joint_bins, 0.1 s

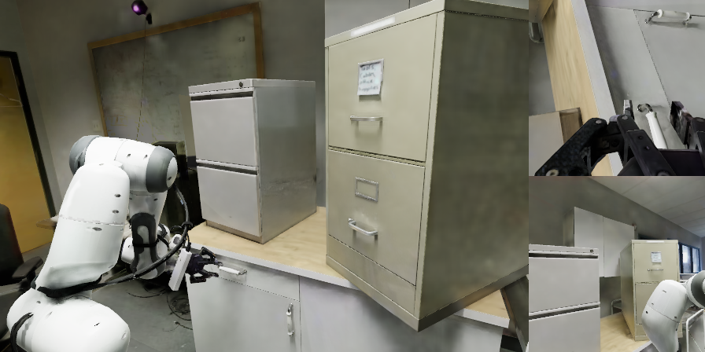R joints 5 25 31 -132 -100 111 57, 553 160 -13, 71 -53 -46, -38 26 -89, 42. Camera -168 -551 589, 81 54 -24, 54 -84 -5

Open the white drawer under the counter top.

132 133 125 130 121 124 130 126
